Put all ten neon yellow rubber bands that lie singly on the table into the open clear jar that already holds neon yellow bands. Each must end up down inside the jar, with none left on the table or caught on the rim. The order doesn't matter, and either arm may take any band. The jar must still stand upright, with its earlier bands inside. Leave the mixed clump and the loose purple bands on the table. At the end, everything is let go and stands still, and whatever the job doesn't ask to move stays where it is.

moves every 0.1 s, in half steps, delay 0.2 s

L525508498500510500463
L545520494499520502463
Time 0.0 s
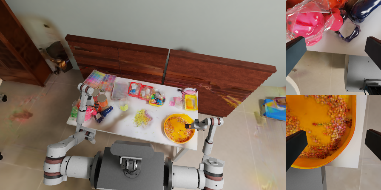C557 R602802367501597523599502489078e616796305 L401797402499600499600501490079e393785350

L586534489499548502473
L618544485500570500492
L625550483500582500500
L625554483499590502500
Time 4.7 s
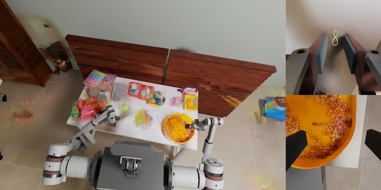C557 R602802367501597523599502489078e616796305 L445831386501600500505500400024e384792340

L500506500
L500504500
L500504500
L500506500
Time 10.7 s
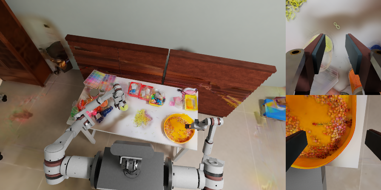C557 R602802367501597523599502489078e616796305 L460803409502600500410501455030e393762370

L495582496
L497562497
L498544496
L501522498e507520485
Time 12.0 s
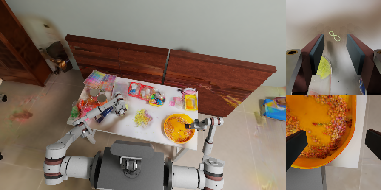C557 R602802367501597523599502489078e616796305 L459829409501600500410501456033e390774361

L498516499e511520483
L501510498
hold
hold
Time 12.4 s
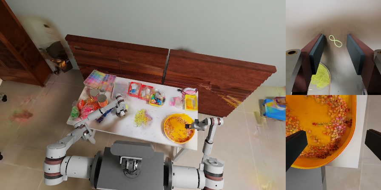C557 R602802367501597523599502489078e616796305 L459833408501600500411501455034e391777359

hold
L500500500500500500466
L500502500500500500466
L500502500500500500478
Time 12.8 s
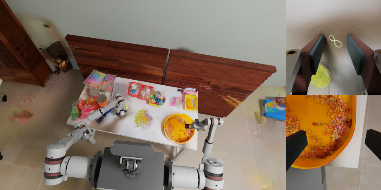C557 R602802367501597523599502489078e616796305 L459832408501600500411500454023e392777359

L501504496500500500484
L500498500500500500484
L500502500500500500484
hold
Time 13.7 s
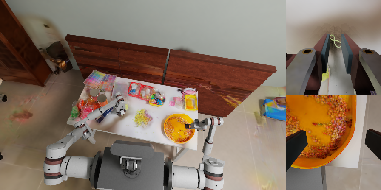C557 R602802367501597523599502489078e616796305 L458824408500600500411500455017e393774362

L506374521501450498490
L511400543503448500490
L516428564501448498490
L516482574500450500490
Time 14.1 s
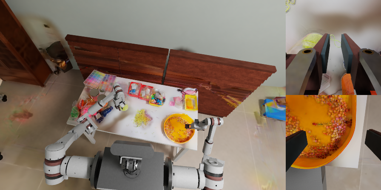C557 R602802367501597523599502489078e616796305 L460799413501600501428501431017e400765368

L515526581500454500490
L509538555500470500490
L505532528500484500490
L502518513500492500490
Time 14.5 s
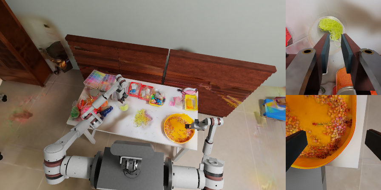C557 R602802367501597523599502489078e616796305 L462800428501600501454501411017e408759371

L500504503
hold
hold
L500522500
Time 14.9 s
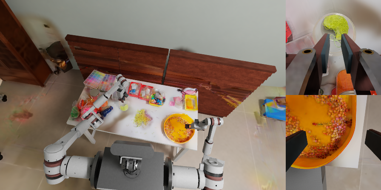C557 R602802367501597523599502489078e616796305 L462803429500600500457500410017e408760371

L499546502
L497566500
L498580499
L500566497
L498544499
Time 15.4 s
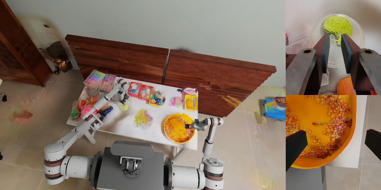C557 R602802367501597523599502489078e616796305 L463816430501600501458501409017e408763369

L500520500
L498504499
hold
hold
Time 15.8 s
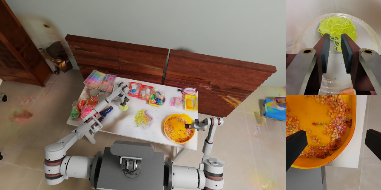C557 R602802367501597523599502489078e616796305 L463822429501600500458501409017e407766367

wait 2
L500500500500500500514
L500500500500500500514
L500476500500500500512
L500452500
L501416498500498500500
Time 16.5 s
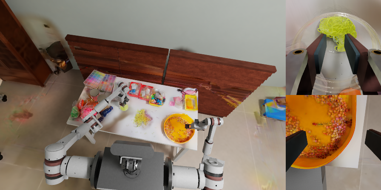C557 R602802367501597523599502489078e616796305 L462820429500600500457500410029e408765368

L503384497500494500500
L513402466501484498500
L520434430501478498500
L527490400500472500500
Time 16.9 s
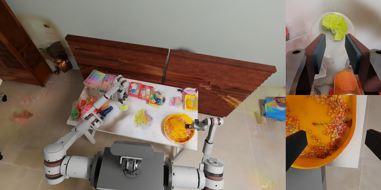C557 R602802367501597523599502489078e616796305 L463799426500600500465501407029e410762369

L532530383501466498500e513576445
L530560384500466497500e503584434
L524578392500466500500
L524588404497470500500
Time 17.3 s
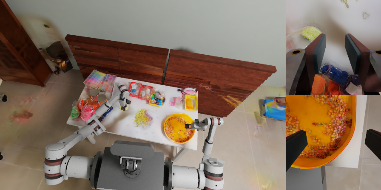C557 R602802367501597523599502489078e616796305 L469803403501600501489501401029e413774360

L520592418497474500500
L511570444500484500500e482542456
L507546464500492500500e477522478
L499522486
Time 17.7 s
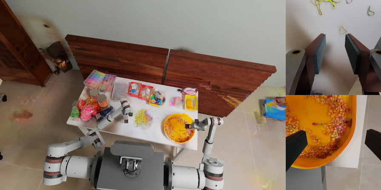C557 R602802367501597523599502489078e616796305 L473820386501600500508500400029e413787347

L500506497
hold
hold
hold
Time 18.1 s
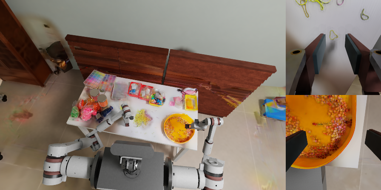C557 R602802367501597523599502489078e616796305 L473823384501600500510500401029e411790344

L499520502
L497538503
L496540502
L497536503
L499526502
L498516499
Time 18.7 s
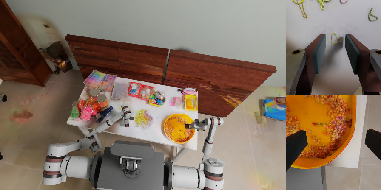C557 R602802367501597523599502489078e616796305 L473831385501600501511500401029e409791343

L498508499
hold
hold
hold
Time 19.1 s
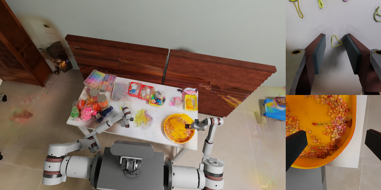C557 R602802367501597523599502489078e616796305 L473832385501600500511500401029e408792342

L500500500500500500471
L500500500498500499471
L499500502500500500481
L499502502500500500485
L499502502500500500485
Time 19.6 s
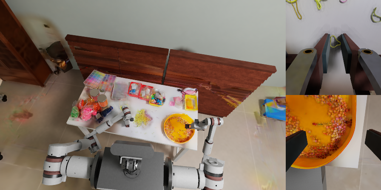C557 R602802367501597523599502489078e616796305 L473832385501600500510500401016e409791342

L500502500500500500485
hold
L497480503
L498458506
L495426530
L491400550
L486400575
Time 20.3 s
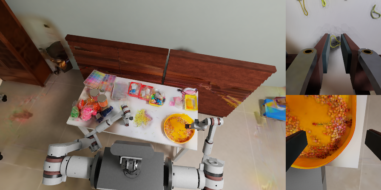C557 R602802367501597523599502489078e616796305 L472824388501600500511499401016e410787347

L482408592e501422579
L477426604e488416579
L474440614
L472468613
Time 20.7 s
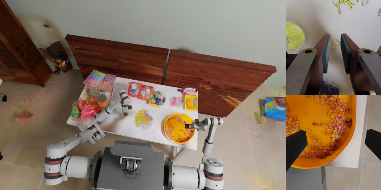C557 R602802367501597523599502489078e616796305 L468805406501600500510500400016e412774360

L476490608
L480504575
L486514544
L493512518
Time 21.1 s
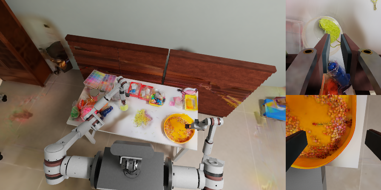C557 R602802367501597523599502489078e616796305 L463801427501600501511500401016e410761370

L497504503
hold
hold
L500522500
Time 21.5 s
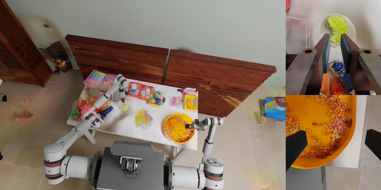C557 R602802367501597523599502489078e616796305 L463803430501600500511500401016e409760370

L500544500
L500568497
L500582497
L498564496
L498544499
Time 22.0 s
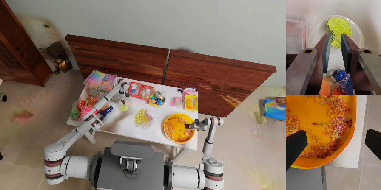C557 R602802367501597523599502489078e616796305 L463816430502600501511500401016e409764368

L500522500
L498506499
hold
hold
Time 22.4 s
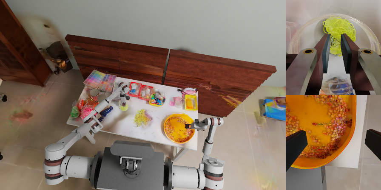C557 R602802367501597523599502489078e616796305 L463822430501600500511500401016e408767367

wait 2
L500498500500502500514
L500498500500500500513
L500478500500500500511
L500456500
L502416501500498500500
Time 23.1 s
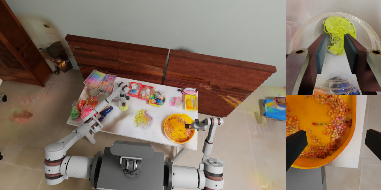C557 R602802367501597523599502489078e616796305 L463819430501600500510500401027e408764368

L503386500
L514404475503492500500
L521432447503486500500
L533486415500482500500
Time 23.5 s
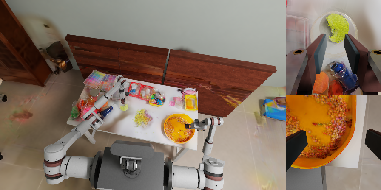C557 R602802367501597523599502489078e616796305 L463801427500600501515500401027e410762369

L543528394500478500500e515564455
L544554387498476499500e510572445
L540564392500474500500
L537570392500476500500
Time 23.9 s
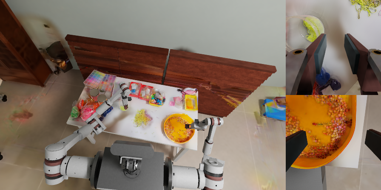C557 R602802367501597523599502489078e616796305 L472805404501600501535500406027e415774359

L538570391498476499500
L539562396498480499500
L537556401498484499500e504546443
L525538427498490499500e497528463
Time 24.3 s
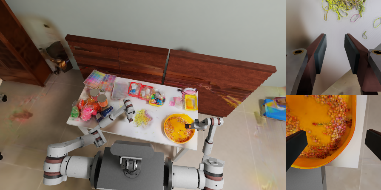C557 R602802367501597523599502489078e616796305 L479818384501600501550500413027e418785347

L513520454499496502500
L507508477
L504502493
hold
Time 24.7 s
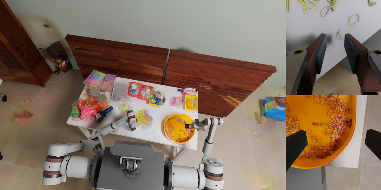C557 R602802367501597523599502489078e616796305 L483823373500600500554499416027e419791340

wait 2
L500518500
L501538498
L500540497
L500536497
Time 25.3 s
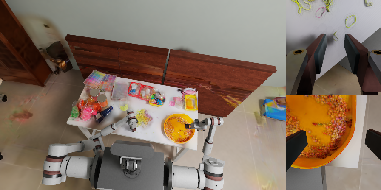C557 R602802367501597523599502489078e616796305 L483828373501600500555499416027e418792339

L498524499
L498516499
L500508500
hold
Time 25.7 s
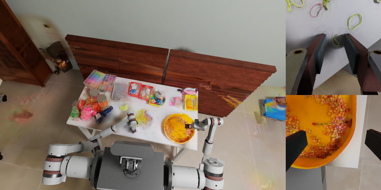C557 R602802367501597523599502489078e616796305 L483832373501600500555499416027e416794337

hold
hold
L500500500500500500473
L500500500500500500473
L501496498500502500484
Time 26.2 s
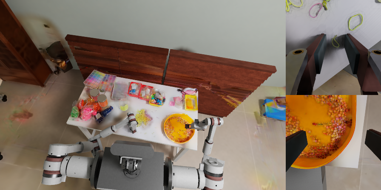C557 R602802367501597523599502489078e616796305 L483832373501600500555500416016e416794337

L498494499500500500491
L500498500500500500491
L500500500500500500491
hold
L495478512
L492456525
L482430561
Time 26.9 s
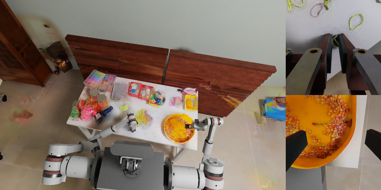C557 R602802367501597523599502489078e616796305 L482831373500600499554499416009e416792340

L470412590
L464414606
L461420614
L457430621e470418585
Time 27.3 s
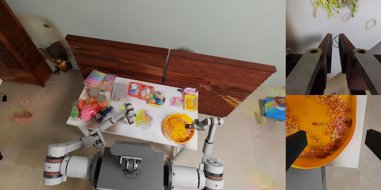C557 R602802367501597523599502489078e616796305 L477814390501600500554499416009e416782351

L456438626e462414581
L450458626
L454480621
L467500588
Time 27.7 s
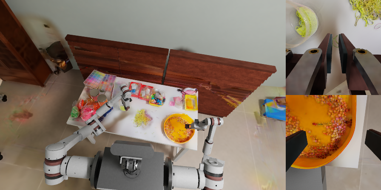C557 R602802367501597523599502489078e616796305 L468802416501600500554500416009e412767366

L477510554
L488508524
L498500506
hold
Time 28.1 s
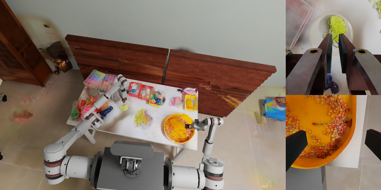C557 R602802367501597523599502489078e616796305 L463803429500600500555500416009e410759371

hold
L499522502
L497544503
L497568500
L498580499
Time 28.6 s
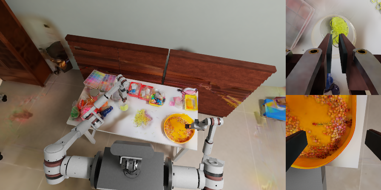C557 R602802367501597523599502489078e616796305 L463807430501600500554499416009e409761370

L498564496
L498544496
L498522499
L498506499
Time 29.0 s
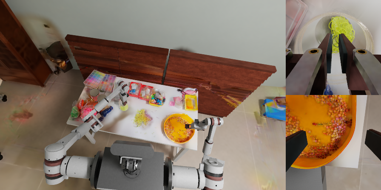C557 R602802367501597523599502489078e616796305 L463821430501600500555499416009e408766367

hold
hold
L500500500500500500522
L500498500500500500522
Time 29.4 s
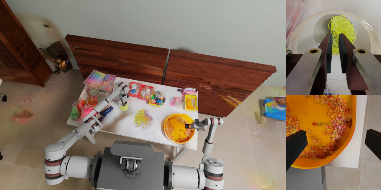C557 R602802367501597523599502489078e616796305 L463822430501600500555499416011e408766367

L500476500500500500518
L500452500
L503414500
L504382498
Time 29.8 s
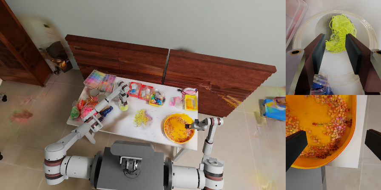C557 R602802367501597523599502489078e616796305 L462817430500600500554500416030e408764368

L522410468
L536446439501502498500
L548502410
L557540393500504500500
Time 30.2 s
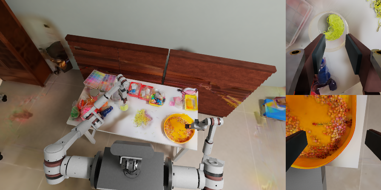C557 R602802367501597523599502489078e616796305 L467799420501600500555500416030e412763368

L558558389e511564454
L555566392500504500500e505560454
L552566392500506500500
L552566389
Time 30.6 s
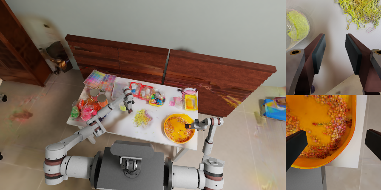C557 R602802367501597523599502489078e616796305 L478809400500600500553500415030e416773360

L551558394
L550550398498504499500
L539530423
L524514447
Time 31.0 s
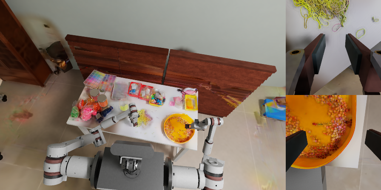C557 R602802367501597523599502489078e616796305 L489822377501600500551500414030e419784349

L512504476
L502500494
hold
hold
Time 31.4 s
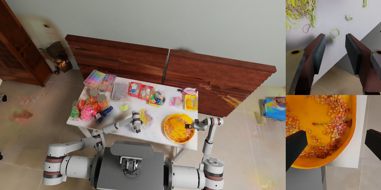C557 R602802367501597523599502489078e616796305 L492823370501600500550499413030e421787345

L500518500
L502538501
L501540498
L498536499
L498526499e505516475
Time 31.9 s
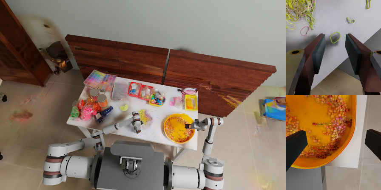C557 R602802367501597523599502489078e616796305 L493828371502600500550499414030e421788343

L498516499e511514475
L501508496
hold
hold
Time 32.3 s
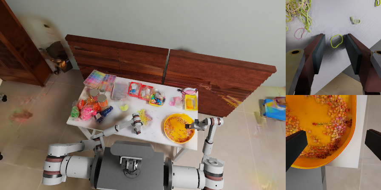C557 R602802367501597523599502489078e616796305 L493832371501600500550500413030e420791340

hold
L500500500500500500470
L500502500500500500470
L501502498500500500481
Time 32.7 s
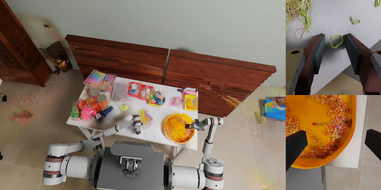C557 R602802367501597523599502489078e616796305 L493832371501600500550500414019e420791340

L500500497500500500485
L498500499500500500485
L500502500500500500485
L495482509
L490464518
L477440549
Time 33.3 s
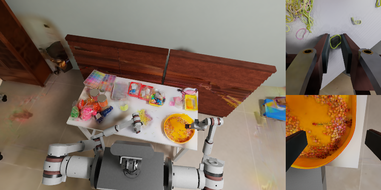C557 R602802367501597523599502489078e616796305 L492832371501600500550499413016e420789342

L465422575
L459422591
L455428596
L448434601
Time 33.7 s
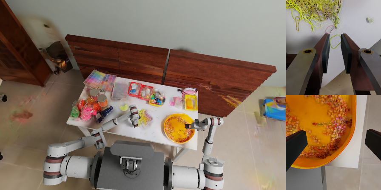C557 R602802367501597523599502489078e616796305 L486817385501600500549499413016e419782350

L449438603
L446446609e461428567
L443456609e457426563
L443474607
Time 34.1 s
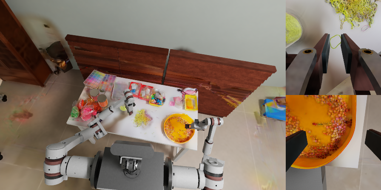C557 R602802367501597523599502489078e616796305 L475805407501600500549499413016e415770363

L447492602
L460504571
L475510542
L489508519
